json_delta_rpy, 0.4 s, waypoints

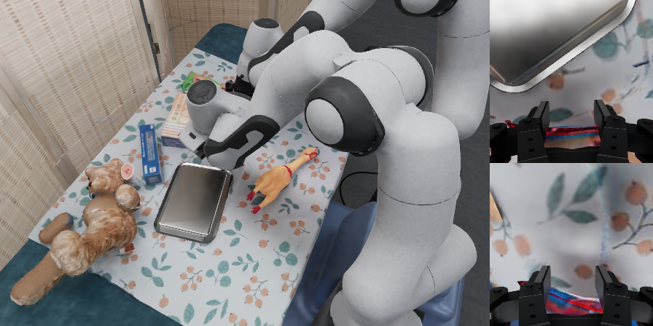R 578 -152 75, 17 18 -97, -98 17 -14, 40. L 555 23 75, 8 -23 -97, 95 -27 14, 40. Camera 154 593 981, 27 -51 -81, -88 -48 1

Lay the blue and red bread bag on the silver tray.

{"right": {"position": {"x": -4.0, "y": 61.8, "z": 2.8}, "rotation": {"roll": 0.0, "pitch": -0.1, "yaw": 0.1}}, "left": {"position": {"x": -7.5, "y": 58.2, "z": 2.1}, "rotation": {"roll": -0.2, "pitch": 0.0, "yaw": -0.2}, "grip": 0.48}}
